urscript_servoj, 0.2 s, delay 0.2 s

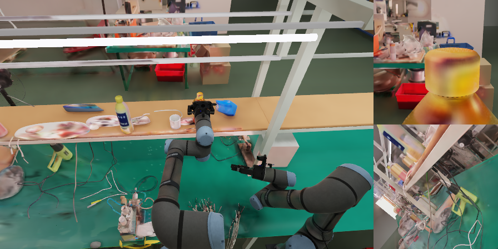R joints -61 -99 -141 59 133 47, 381 -46 354, 32 95 -1, 63 -22 -75, 87. L joints -98 -91 -99 0 96 -1, 652 108 587, 98 -4 -17, -4 -100 0, 68. Camera -226 238 1286, 71 -5 -70, -7 -100 0
servoj([-1.0660, -1.7263, -2.4611, 1.0335, 2.3216, 0.8275]) # right
rq_move(2) # right
servoj([-1.7115, -1.5917, -1.7209, -0.0086, 1.6790, -0.0225]) # left
rq_move(56) # left

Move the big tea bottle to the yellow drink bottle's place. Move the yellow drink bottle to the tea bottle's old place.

servoj([-1.0975, -1.7602, -2.4722, 1.0932, 2.3621, 0.8674]) # right
rq_move(0) # right
servoj([-1.7116, -1.5941, -1.7246, -0.0011, 1.6791, -0.0225]) # left
rq_move(170) # left
